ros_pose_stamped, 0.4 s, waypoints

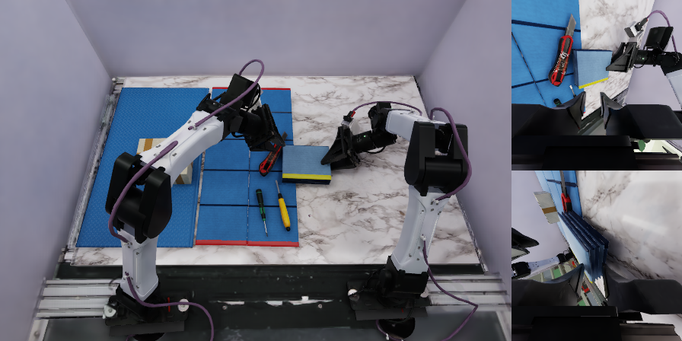R 381 -212 42, 7 82 -56, -5 -56 -83, 36. L 385 -41 150, 27 -64 -72, 0 -75 66, 28. Camera -94 40 851, 49 -3 -87, -6 -100 0
right_pose: {position: {x: 0.3806, y: -0.2118, z: 0.0420}, orientation: {x: -0.883, y: 0.040, z: -0.019, w: 0.468}}
right_gripper: {position: 0.0362}
left_pose: {position: {x: 0.3854, y: -0.0411, z: 0.1504}, orientation: {x: 0.926, y: 0.048, z: 0.129, w: 0.352}}
left_gripper: {position: 0.0280}

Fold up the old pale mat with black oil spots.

right_pose: {position: {x: 0.3651, y: -0.2486, z: 0.0688}, orientation: {x: -0.910, y: 0.011, z: -0.003, w: 0.415}}
right_gripper: {position: 0.0000}
left_pose: {position: {x: 0.3703, y: 0.0356, z: 0.1976}, orientation: {x: 0.931, y: 0.025, z: 0.232, w: 0.280}}
left_gripper: {position: 0.0326}
